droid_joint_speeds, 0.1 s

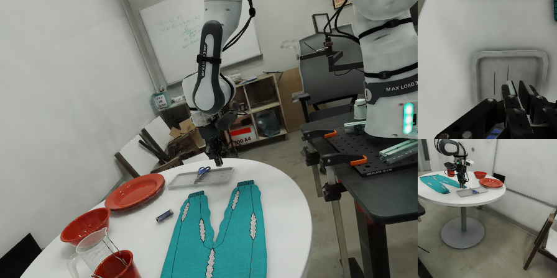R joints -16 35 -1 -125 2 161 -3, 525 -164 65, 0 1 -100, 26 96 1, 12. Camera 346 679 439, 21 -93 -30, -95 -11 -30

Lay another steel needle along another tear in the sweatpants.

[-0.05, 0.00, 0.04, 0.00, -0.08, 0.00, 0.05, 0.87]
